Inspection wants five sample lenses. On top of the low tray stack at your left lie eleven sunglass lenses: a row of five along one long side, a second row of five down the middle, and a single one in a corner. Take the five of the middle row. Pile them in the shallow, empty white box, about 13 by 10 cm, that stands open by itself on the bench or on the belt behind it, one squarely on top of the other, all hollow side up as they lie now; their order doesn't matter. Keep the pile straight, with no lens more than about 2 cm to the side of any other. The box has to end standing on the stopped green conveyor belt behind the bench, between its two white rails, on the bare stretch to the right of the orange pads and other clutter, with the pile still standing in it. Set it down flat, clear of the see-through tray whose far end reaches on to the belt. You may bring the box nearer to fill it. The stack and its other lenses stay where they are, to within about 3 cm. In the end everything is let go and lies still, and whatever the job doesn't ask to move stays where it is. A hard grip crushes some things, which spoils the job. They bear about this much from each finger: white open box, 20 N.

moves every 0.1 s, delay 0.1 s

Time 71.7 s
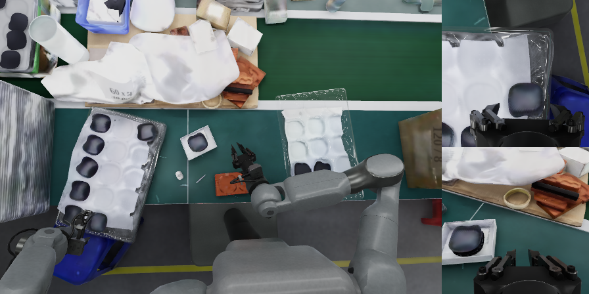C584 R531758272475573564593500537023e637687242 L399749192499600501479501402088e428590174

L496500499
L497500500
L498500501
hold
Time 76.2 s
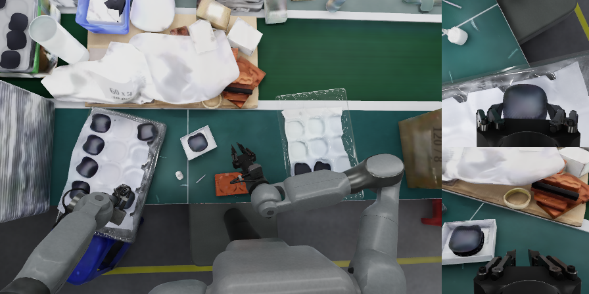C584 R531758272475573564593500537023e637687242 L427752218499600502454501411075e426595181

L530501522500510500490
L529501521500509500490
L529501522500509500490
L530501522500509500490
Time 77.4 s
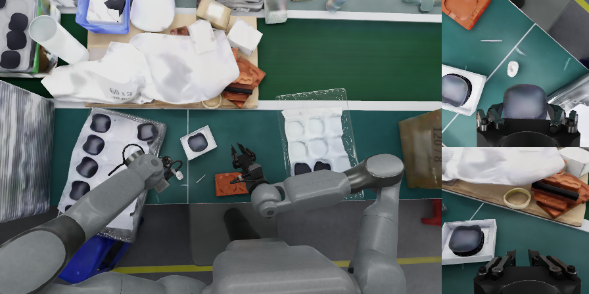C584 R531758272475573564593500537023e637687242 L461753245500600502424502435075e430603206

L527501523500509501490
L526501523500509501490
L527501522500509500490
L528501523500509500490
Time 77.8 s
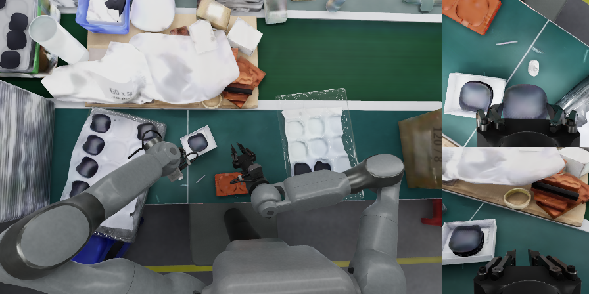C584 R531758272475573564593500537023e637687242 L472753254500600502416501445075e438604217

L527501523500508500490
L527503523500507500490
L527504523500506500490
L527504523501505500490
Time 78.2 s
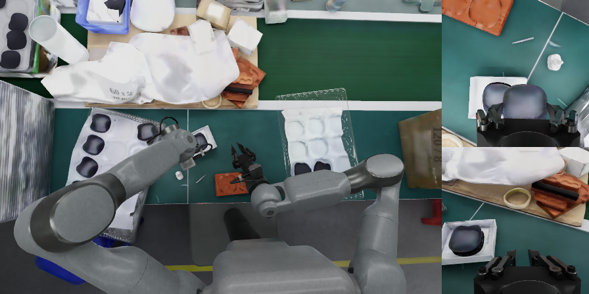C584 R531758272475573564593500537023e637687242 L482754263501600502411501455075e446606226

L524512521
L523521519e526517525
L518521515e522517521
L510525510
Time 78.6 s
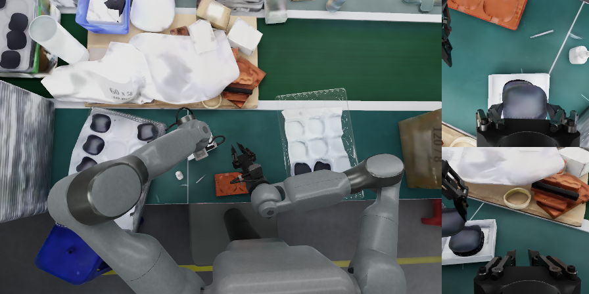C584 R531758272475573564593500537023e637687242 L492759271501600502409502458075e455611235

L504532505
L501532501
L500527501
L499519501
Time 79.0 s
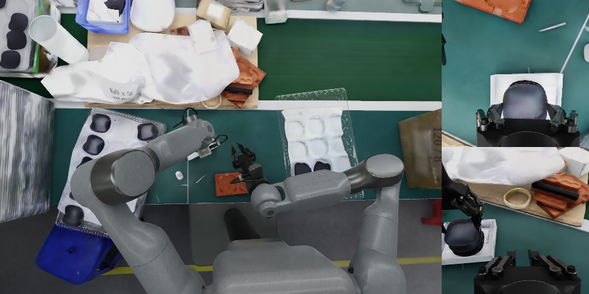C584 R531758272475573564593500537023e637687242 L494770273501600503409502458075e458619241

L499514500
L499507501500500501515
L499503501500500501515
L499501501500500500511
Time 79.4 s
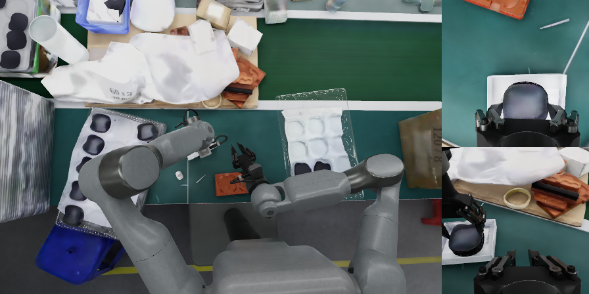C584 R531758272475573564593500537023e637687242 L494775273501600503409502458082e459623243

hold
hold
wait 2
L500487500
L500473500
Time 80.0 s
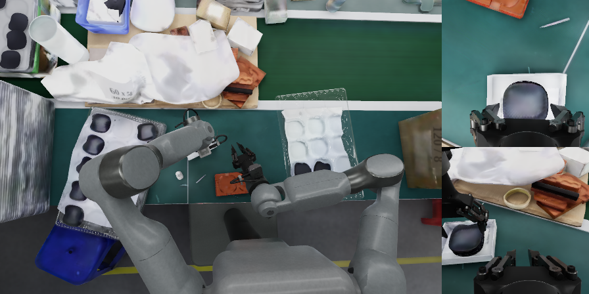C584 R531758272475573564593500537023e637687242 L494774273501600502409501458088e459621242

L494461500
L489457498
L477458496
L469461494
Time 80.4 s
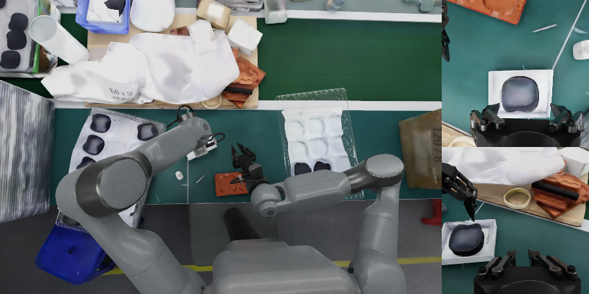C584 R531758272475573564593500537023e637687242 L490760273501600502409502458088e454611235

L463465492
L462467492
L461468492
L461468493
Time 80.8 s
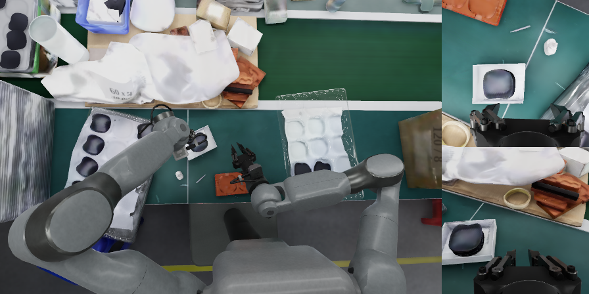C584 R531758272475573564593500537023e637687242 L475746269501600502409502458088e444601221

L462468494
L462468494
L478481497
L493493499
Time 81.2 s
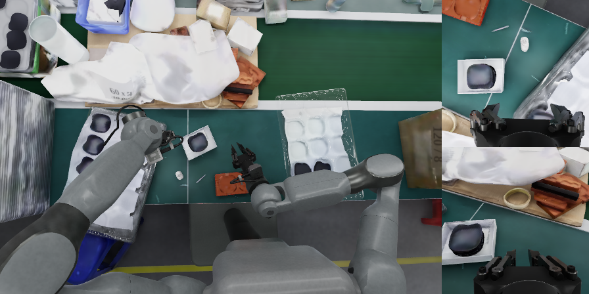C584 R531758272475573564593500537023e637687242 L460734266501600502409502458088e437596207

hold
hold
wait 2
R487507501
R474515503
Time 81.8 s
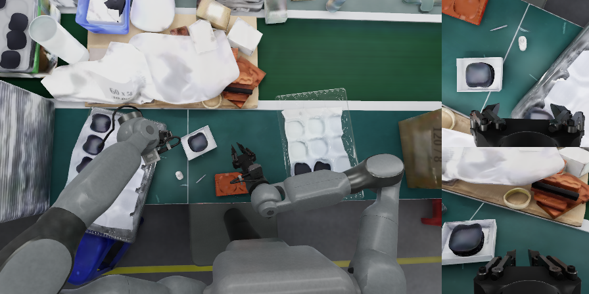C584 R530758272475573564593500537023e636688242 L459733266501600503410502457088e436595206

R475514501
R475515501
R472518504
R472518503
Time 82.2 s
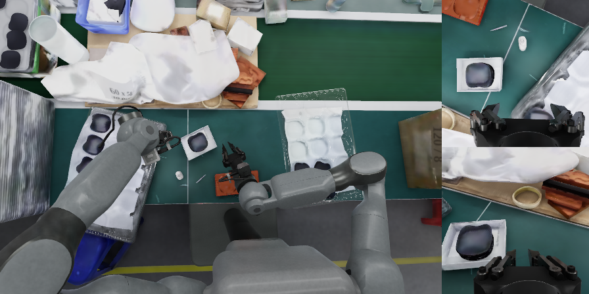C584 R520764273475573564593500537023e626692244 L459733266501600503409502458088e436595205

R475521508
R478525513e478506503
R488518510e486503502
R492515510
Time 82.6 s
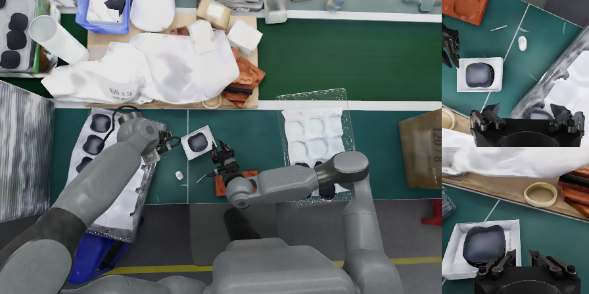C584 R511772277474573564593500537023e617695245 L459733266501600503409502458088e436595205

R492517514
R496517515
R497514511
R498508505500500500482
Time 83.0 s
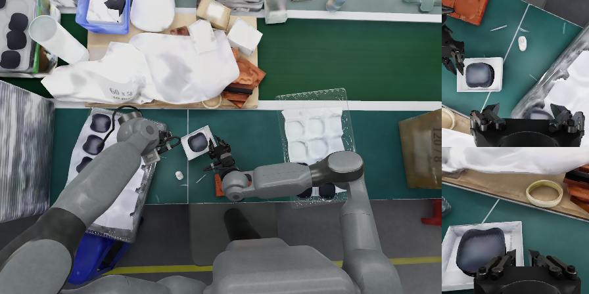C584 R508778282474573564593500537023e614697245 L459733266501600503409502458088e436595205

R500503501500500500482
R500501500500500500490
hold
hold
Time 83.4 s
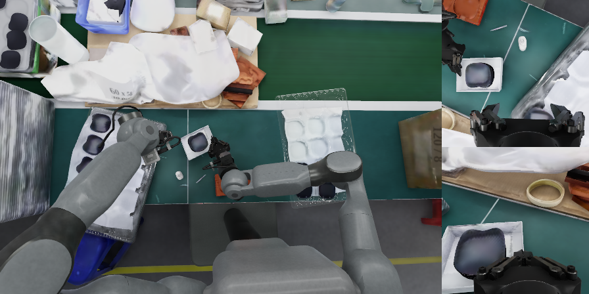C584 R508779283474573564593500537002e613697244 L459733266501600503409502458088e436595205

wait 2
R500500500499500503500
R500499499498500505500
R502494499498500503500
R502489499
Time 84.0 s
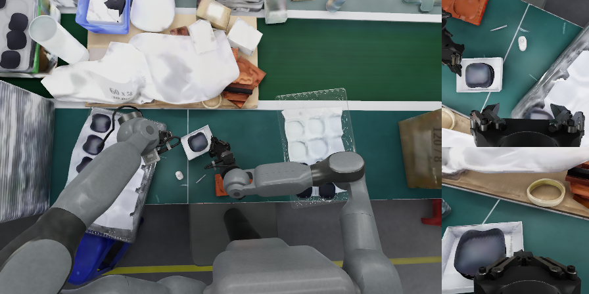C584 R508779283472573563593504537003e615697244 L459733266501600503409502458088e436595205

R499480501e506498500
R498474502e506496501
R498473501
R498474501
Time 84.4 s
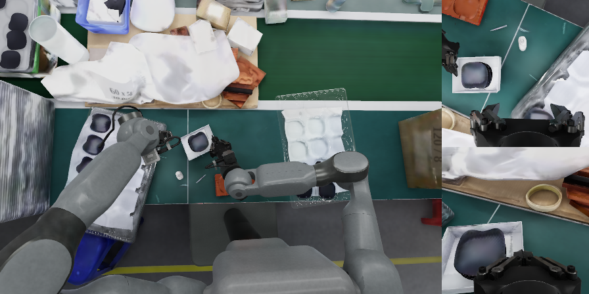C584 R508773282472573562593504537003e617696244 L459733266501600503409502458088e436595205

R498482502
R499491502
R500497500
R500498500
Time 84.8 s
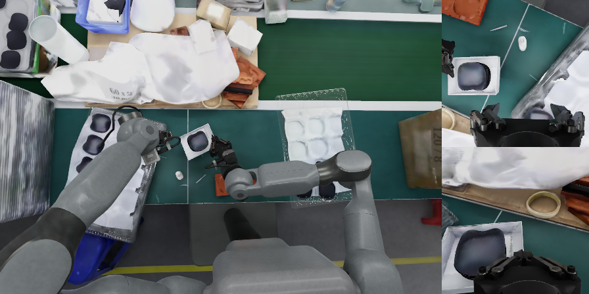C584 R508768283472573562593505537003e618694245 L459733266501600503409502458088e436595205

R499498500
R499498500
R499498500
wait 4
R500494500
R500488500
R508487503
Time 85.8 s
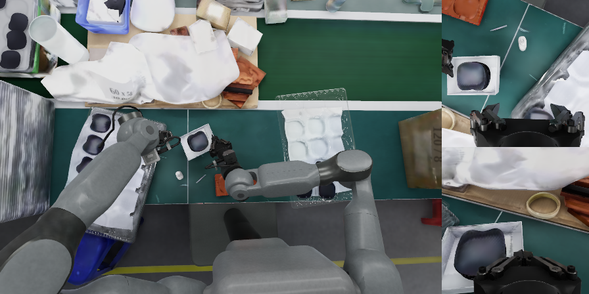C584 R508766282471573562593505537003e618693246 L459733266501600503409502458088e436595205

R516490505
R527494508501502500500
R531496509
R535499509500502500500
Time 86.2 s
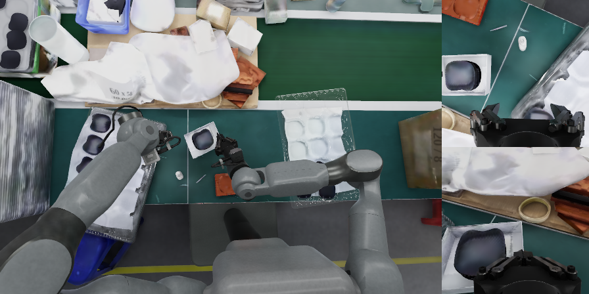C584 R515762284472573563593505537003e625691245 L459733266501600503409502458088e436595205

R538500510500503499500
R529501507
R528501507500502499500
R532501507500502500500
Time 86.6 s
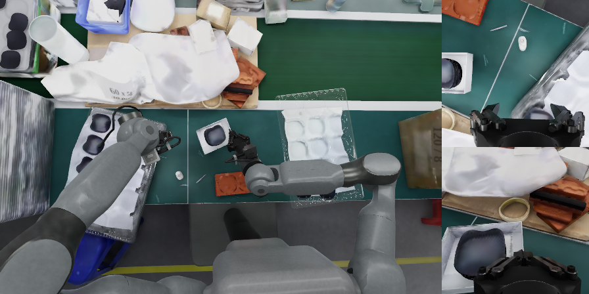C584 R527762288474573563594504534003e635687243 L459733266501600503409502458088e436595205

R535501509
R536501509500503499500e526486490
R538501509500503499500e525485489
R536500509500503499500
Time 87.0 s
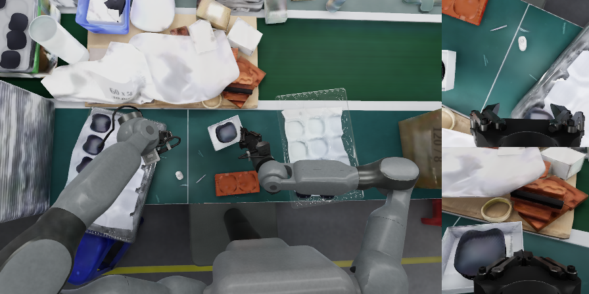C584 R539762291475573564595504531003e645683239 L459733266501600503409502458088e436595205

R539501509501503499500
R538501509500503499500
R539502508500503499500
R537500509500503500500
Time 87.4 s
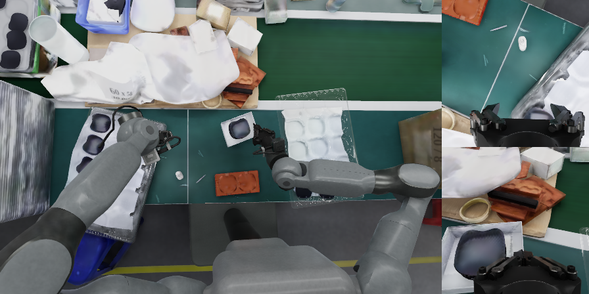C584 R553762295478573565596504528003e655678233 L459733266501600503409502458088e436595205

R539501509
R538501509500503499500
R539500510501504499500
R538500510500503499500
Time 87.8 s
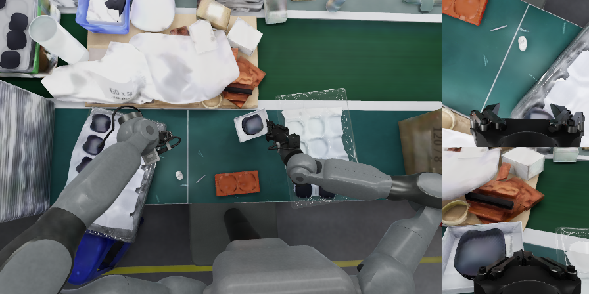C584 R566762299480573566597504525003e664674227 L459733266501600503409502458088e436595205

R538501510
R537501515500503499500
R538501518501504499500
R535501519501504499500
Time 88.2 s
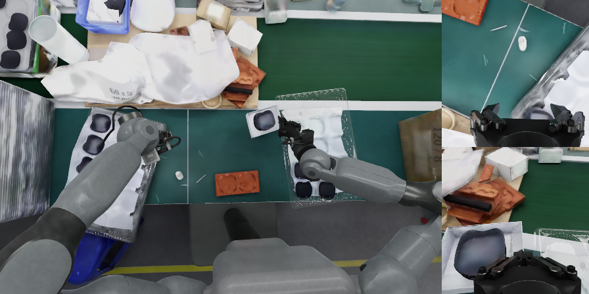C584 R579762303482573566597503523003e670669221 L459733266501600503409502458088e436595205

R533500522500503499500
R531499526500503499500
R530498528501503499500
R526500528501503500500
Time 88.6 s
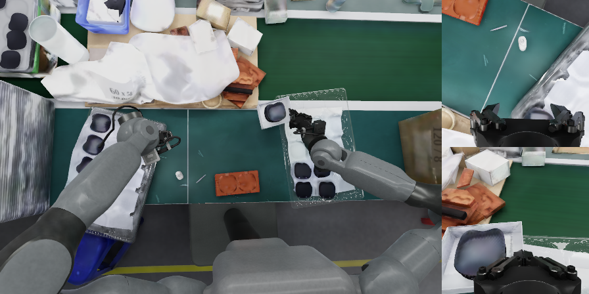C584 R591762312485573567598502519003e672667218 L459733266501600503409502458088e436595205

R525500530500504500500
R523500530500503499500
R520498532501502499500
R521499532501503500500
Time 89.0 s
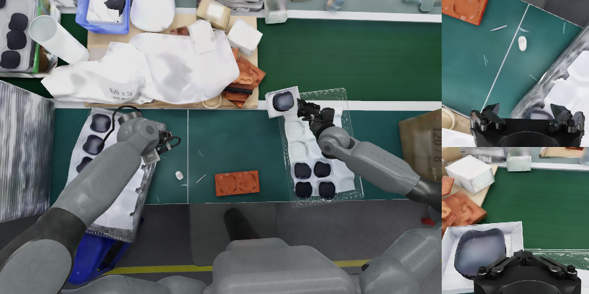C584 R600762324488573567599502516003e671666219 L459733266501600503409502458088e436595205

R521499532501503500500
R520500531500503499500
R520499532
R519498531501502500500
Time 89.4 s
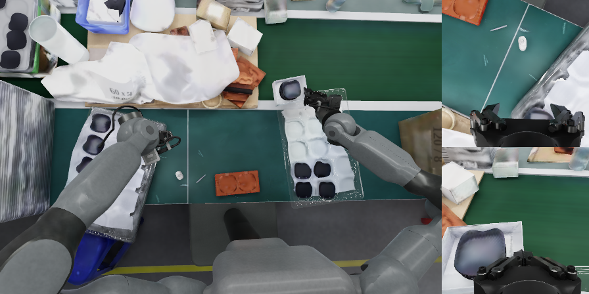C584 R607762336490573568599501513003e669666223 L459733266501600503409502458088e436595205

R521498531501503500500
R521500531500503499500
R520499531500503499500
R519499532501503500500
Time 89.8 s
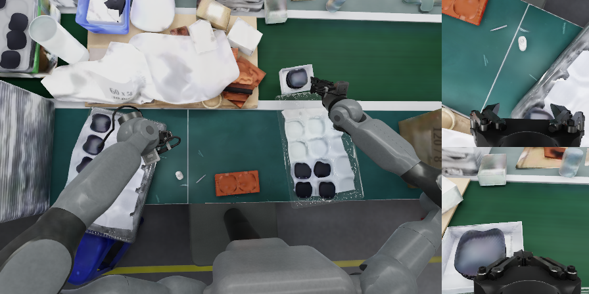C584 R615762348493573568600501509003e666667227 L459733266501600503409502458088e436595205

R520499532
R518500527500502500500
R519500528500503499500
R518502531
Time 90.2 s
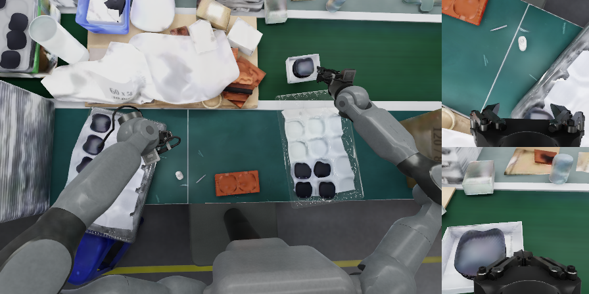C584 R622762359495573568600501506003e661668232 L459733266501600503409502458088e436595205

R513502523501502500500
R514507520
R514513522
R514521518
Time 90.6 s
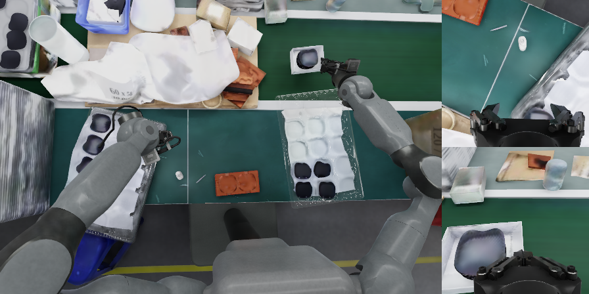C584 R627764369496572569600502505003e655670237 L459733266501600503409502458088e436595205

R509526511
R503528504
R501525500
R500521499499500499500
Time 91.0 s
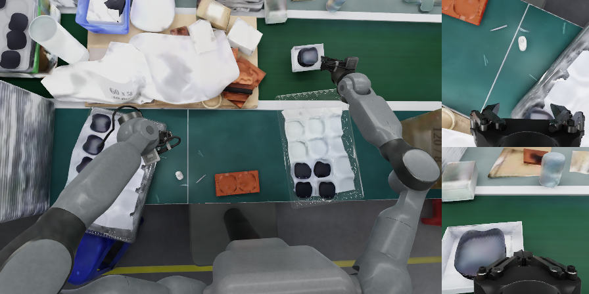C584 R631772374496572569600501504003e648674241 L459733266501600503409502458088e436595205

R500518499
R500514499
R501511499
R501507499500500499521
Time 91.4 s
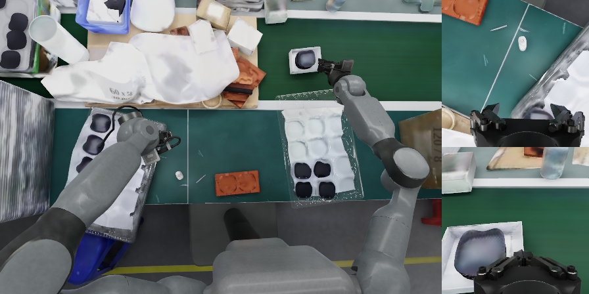C584 R630778374497573569600501504003e645677242 L459733266501600503409502458088e436595205

R501503500500500499521
R500502499500500499514
R501502499
R501503499
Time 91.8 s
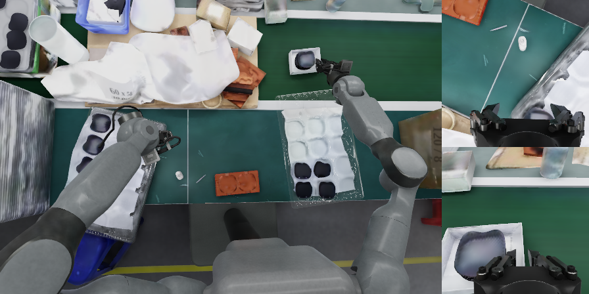C584 R630779374497572569600500504023e644678242 L459733266501600503409502458088e436595205

R501503499
R501502499
R501492491
R501482482
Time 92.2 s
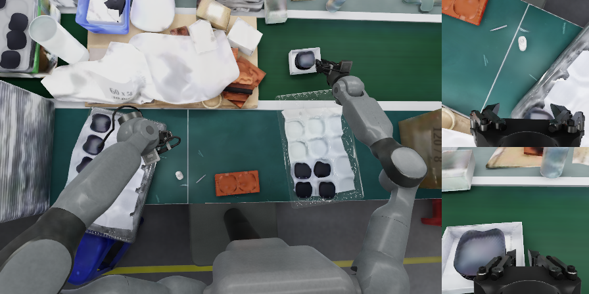C584 R630779373498573569600499504023e645677241 L459733266501600503409502458088e436595205

R502472476
R504467473
R504463470500500501540
R504461468500500501540
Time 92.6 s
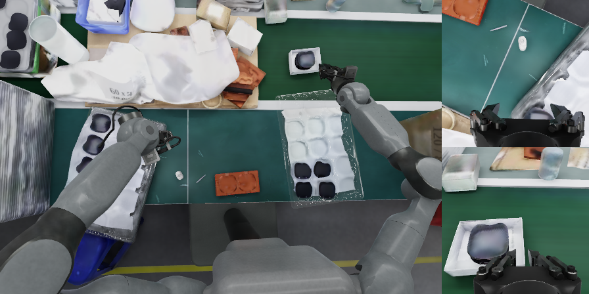C584 R630769363498573568600499504028e658671234 L459733266501600503409502458088e436595205

R503465473501500501540
R503471477501500501536
R502484487500500500524
R502493496500500500512
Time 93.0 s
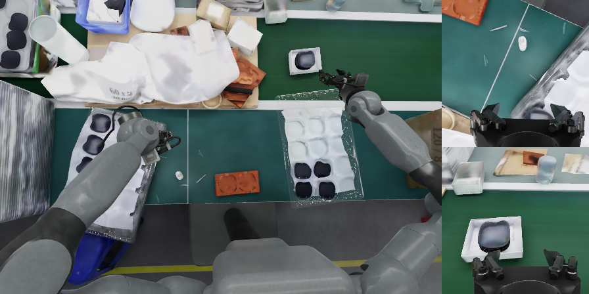C584 R632758353497573569600500504082e668664225 L459733266501600503409502458088e436595205

R500498500
hold
hold
hold
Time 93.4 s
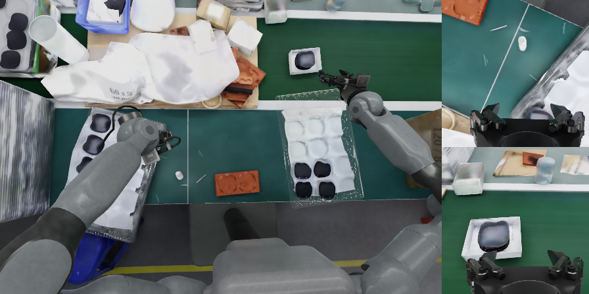C584 R632757352497573569600499504089e669664224 L459733266501600503409502458088e436595205

hold
hold
hold
hold
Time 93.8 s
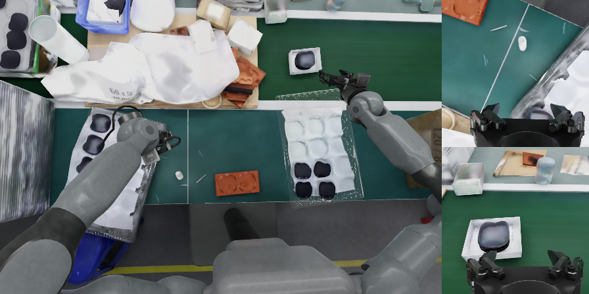C584 R632757352497573569600500504089e669664224 L459733266501600503409502458088e436595205

hold
hold
hold
hold
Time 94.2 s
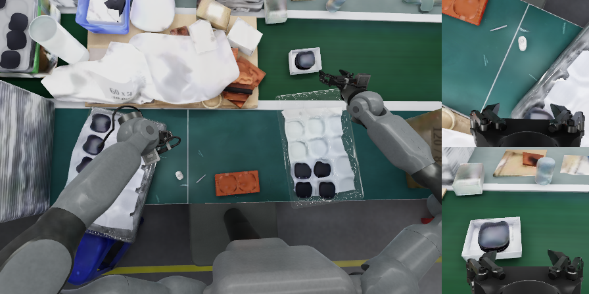C584 R632757352497573569600500504089e669664224 L459733266501600503409502458088e436595205

hold
hold
hold
hold
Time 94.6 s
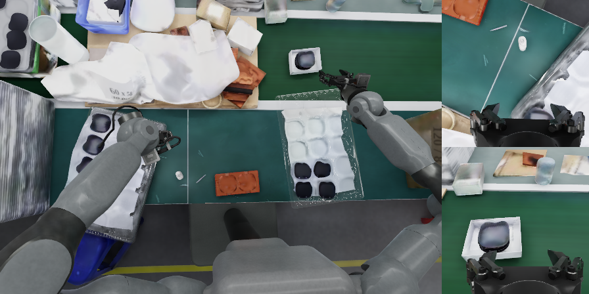C584 R632757352497573569600500504089e669664224 L459733266501600503409502458088e436595205

done
